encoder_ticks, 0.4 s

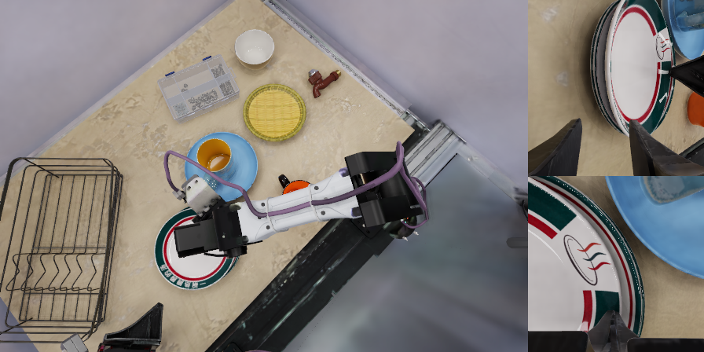R joints 59 116 86 -45 23 55, 253 33 45, 45 -1 -89, 0 -100 1, 0. L joints 32 49 22 -30 54 -6, 208 269 106, 70 -52 -49, 0 -68 73, 36. Camera 139 -1 767, 18 -16 -97, -69 -72 -1
2716,3373,3024,1539,2312,2677,0,2412,2602,2302,1707,2668,1979,36

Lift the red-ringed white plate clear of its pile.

2713,3370,3025,1545,2320,2678,0,2412,2602,2302,1707,2668,1979,36
